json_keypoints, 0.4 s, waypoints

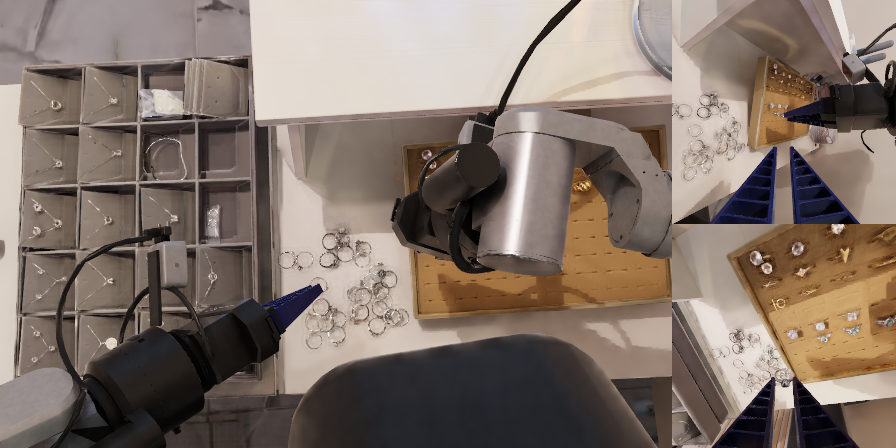R 300 -102 111, 12 15 -98, -40 -90 -19, 19. L 267 32 170, 44 -80 -41, -12 -51 85, 15. Camera 116 29 1113, 22 -4 -97, -16 -99 0
{"right": {"points": [284.8, -120.4, 228.4, 307.4, -85.0, 114.4, 291.7, -120.0, 107.1]}, "left": {"points": [214.5, 127.6, 219.6, 265.0, 23.1, 184.6, 269.3, 40.7, 155.2]}}

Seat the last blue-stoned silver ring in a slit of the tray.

{"right": {"points": [274.8, -113.5, 211.4, 304.1, -95.1, 95.4, 298.3, -127.0, 93.4]}, "left": {"points": [215.2, 128.1, 220.0, 266.1, 24.1, 184.5, 270.1, 41.1, 156.1]}}
